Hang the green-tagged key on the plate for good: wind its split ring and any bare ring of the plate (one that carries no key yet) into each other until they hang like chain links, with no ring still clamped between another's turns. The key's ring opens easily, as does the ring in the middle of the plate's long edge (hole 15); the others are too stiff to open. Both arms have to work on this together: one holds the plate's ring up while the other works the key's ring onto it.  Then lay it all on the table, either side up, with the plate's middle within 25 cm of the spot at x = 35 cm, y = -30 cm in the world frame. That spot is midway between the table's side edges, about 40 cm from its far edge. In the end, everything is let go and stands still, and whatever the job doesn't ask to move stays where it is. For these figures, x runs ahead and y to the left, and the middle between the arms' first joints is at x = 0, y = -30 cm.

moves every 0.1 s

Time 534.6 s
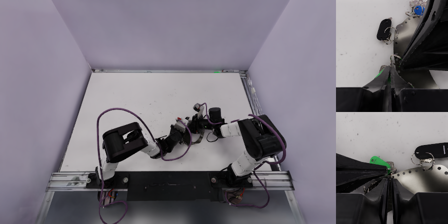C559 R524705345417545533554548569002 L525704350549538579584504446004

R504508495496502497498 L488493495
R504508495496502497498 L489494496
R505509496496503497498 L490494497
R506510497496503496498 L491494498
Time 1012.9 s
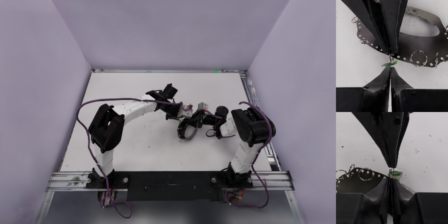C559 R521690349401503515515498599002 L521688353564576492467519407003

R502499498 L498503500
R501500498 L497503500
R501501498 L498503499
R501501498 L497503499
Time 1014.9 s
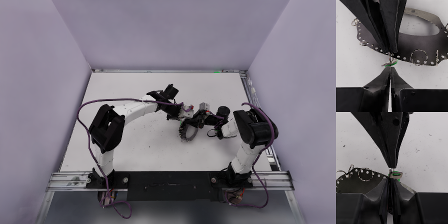C559 R523689348401503515515498599002 L523688352565576492466520408003

L496503501
L496503500
L496503500
R502499500 L497503500
R504499499 L497503500
R504499499 L497502500
R504499500 L496503501
R502500500 L495504501
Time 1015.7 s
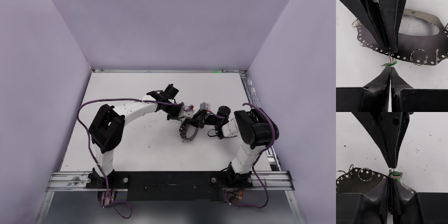C559 R524689348401503515515499599002 L523687352566575491466520408003

R502500500 L495504501
L495504501
L495504501
L495504501
L495504501
L495504501
L494504501
L495504501
L495504501
L494504501
R504500499 L495504501
R506499499 L494504501
R506499499 L494504501
R505500499 L494505501499499503497
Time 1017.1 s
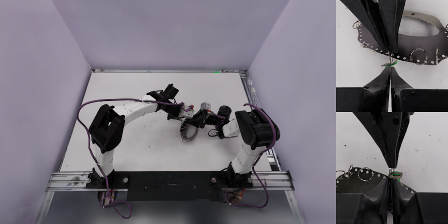C559 R524688348401503515515498599002 L524687352567574491465520408003

R504501499 L492506501499498504497
R503501499 L492506501499498504497
R503501499 L492506501499498504497
R503501499 L491506501499498504497
R503501499 L491506501499498504497
R503501499 L491506501499498504497
R503501499 L491506501499498504497
R503501499 L491506501499498504497
R503501499 L491506501499498505497
R503501499 L491506501499498505497
R503501500 L491506502499498505497
R505501499 L491506501499498505497
R507500499 L491506502499498505497
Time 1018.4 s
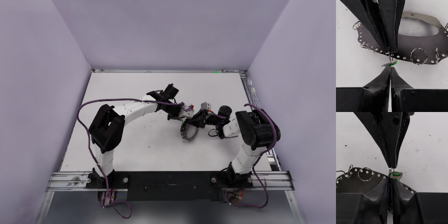C559 R525688347401503515515498599002 L524686351568573490465520409003

R507500499 L491506502499498505497
R506500499 L491507502499497505497
R505501499 L490507502500497506497
R504502499 L489508502500497506497
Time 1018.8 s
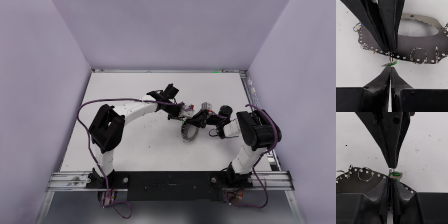C559 R525688347401503515515498599002 L525686351568572490465521409003

R504502499 L489508503500497506497
R504502499 L489508502499497506497
R504502499 L489508502499497506497
R504502499 L489508502499497506497
R504502499 L489508502499497506497
R504502499 L489508502499497506497
R504502499 L489508502499497506497
R504502499 L489508502499497506497
R504502499 L489508502499497506497
R506501499 L489508502499497506497
R508500498 L489508502499497506497
R508501498 L488508503500497506497
R507501499 L488509503500496507497
R506502499 L486510503499496508497
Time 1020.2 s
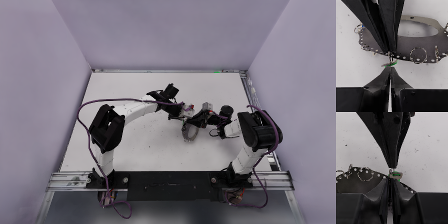C559 R526687347401503515515497599002 L526685351569571489464521409003

R505503499 L486510503499496508497
R505503499 L485510503499496508497
R505503499 L486510503499496508497
R505503499 L485510503499496508497
R505502499 L486510503499496508497
R505502499 L486510503499496508497
R505503499 L485510503499496508497
R505503499 L485510503499496508497
R505503499 L486510503499496508497
R505503499 L486510503499496508497
R507502498 L486510503499496508497
R509501498 L485510503499496508497
R509501498 L485510503499496508497
R508502499 L485511504499496508497
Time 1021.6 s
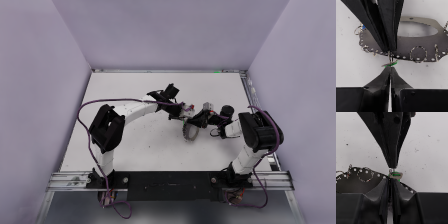C559 R527687347401503515514497599002 L526685351570570489464522409003

R507502499 L483512504499495509497
R506503499 L483512504499495509497
R506503499 L483512504499495509497
R506503499 L482512504499495509497
R506503499 L482512504499495509497
R506503499 L482512504499495509497
R506503499 L482512504499495509497
R506503499 L482512504499495510497
R506503499 L482512504499495509497
R506503499 L482512504499495509497
R506503499 L482512504499495509497
R508502498 L482512504499495509497
R511501498 L482512504499495510497
R511501497 L482512504499495510497
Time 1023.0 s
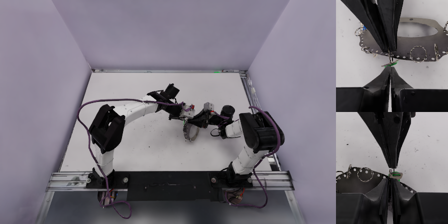C559 R528686347401503514514496599002 L527685350571570489463522410003

R510502498 L481513504499495510497
R508502499 L479514505499494510497
R507503499 L478514506499494511497
R507503499 L478514506498494511497
R507503499498502501499 L478514505498494511497
R506503499 L478514505498494511497
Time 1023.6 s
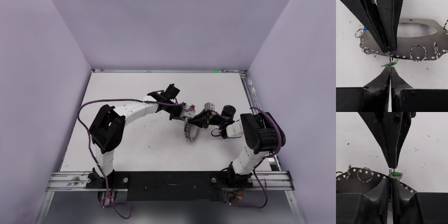C559 R528686346401503514514496599002 L528684350571569488463523410003

R506503499 L478514506498494511497
R506503500 L477514506499493511497
R506503501497501500499 L477515507499493511497
R506503501497501500499 L477515507499493511497
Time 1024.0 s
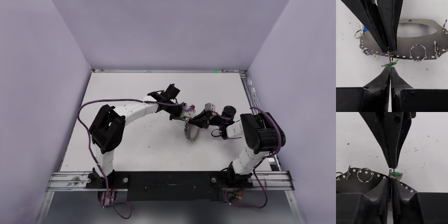C559 R528686346401503515515495599002 L528684350571569488463523410003

R506503501497501500499 L477515507499493511497
R506503501497501500499 L477515507499493511497
R506503501497501500499 L477515507499493511497
R508503500497501500499 L477515507499493511497
R510502500497501500499 L477515507499493511497
R510502500497501500499 L477515507499493511497
R509502500496501501499 L476515507499493512497
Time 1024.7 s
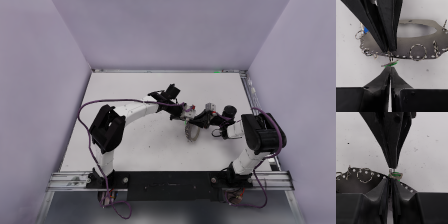C559 R529686346401503515514495599002 L528684350572569488462524410003

R508503500496501501499 L475516507498493512497
R507503500496501501499 L474516507498493512497
R507503500496501500499 L474516507498493512497
R507503500496501500499 L474516507498492512497
R507503500496501500499 L474516507498492512497
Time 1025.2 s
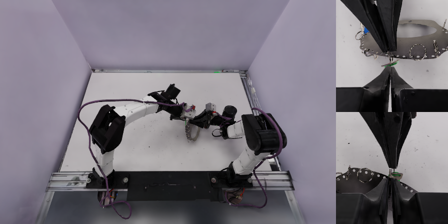C559 R529685346401503514514495599002 L529684350572568488462524410003

R507503500496501501499 L474516508498492513497
R507503500496501501499 L474516508498492513497
R507503501497501501499 L474516508498492513497
R507503501497501501499 L474516508498492513497
R507503501497501501499 L474516508498492513497
R507504500497501501499 L474517508498492513497
R507504500497501501499 L473517508498492513497
R506504501497501501499 L473517507498492513497
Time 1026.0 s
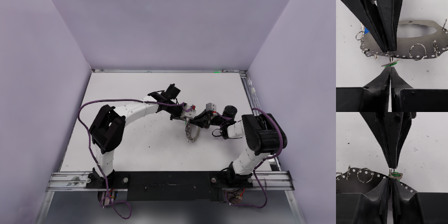C559 R529685346401503515514495599002 L529684350572568488462524411003

R506504500496501501499 L473517507498492513497
R506504500496501501499 L473517507498492513497
R508503500496501500499 L473517507498492513497
R511503499496501500499 L473517507498492513497
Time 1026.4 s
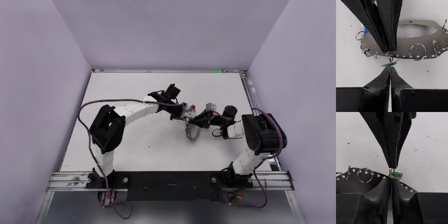C559 R530685346401503515514495599002 L529684350572568488462524411003

R510503499496501500499 L473517507498492513497
R510503499496501501499 L473517508498492513497
R508503500496502501499 L471517508498492513497
R508503500496502501499 L471518509498492513497
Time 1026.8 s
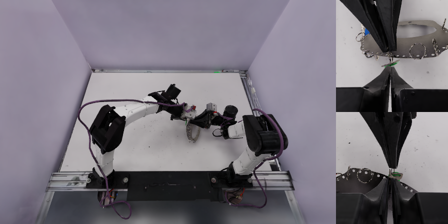C559 R530685345401503514514495599002 L529683349573568488462525411003

R508504500496502501499 L471518508498492514497
R508504500496502501499 L471518508498491514497
R508504501496502501499 L471518508498491514497
R507504501496501500499 L470518509498491514497
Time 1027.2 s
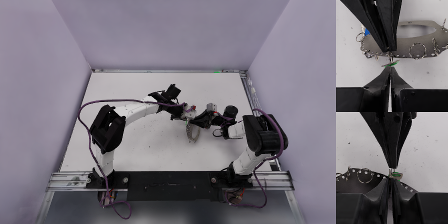C559 R530685345401503515514495599002 L529683349573568488462525411003

R507504501496501500499 L470518509498492514497
R507504501496501500499 L470518508498492514497
R507504501496501501499 L470518509498491514497
R507504501496501501499 L470518509497491514497
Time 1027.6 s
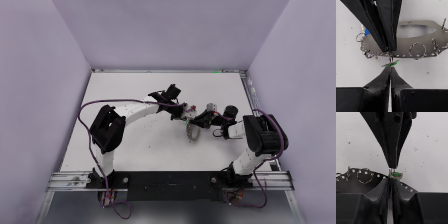C559 R530685345401503515514494599002 L529683349573568487462525411003

R507504501496501501499 L470518509497491514497
R509503500496501501499 L470518509498491514497
R512502499496501501499 L470518509498491514497
R512503499496501501499 L470518509498491514497
R511503500496502501499 L469518509498491514497
R509503500496502500499 L468519510497491514497
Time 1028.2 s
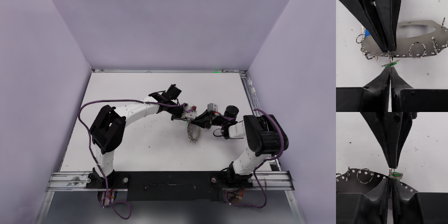C559 R531685345401502514514495599002 L530683349573567487461525411003

R509503501496502500499 L468519510497491514497
R509503501496502500499 L468519510497491514497
R509504501496502500499 L467519510497491515497
R509504501496502501499 L467519511497490515497
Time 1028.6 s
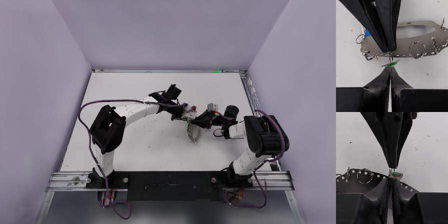C559 R531685345401503514514495599002 L530683349573567487461525411003

R508504501496502501499 L467519511497490515497
R508504501496502501499 L467519511497490515497
R508504501496502500499 L467520510497490515497
R508504501496502500499 L467520510497490515497
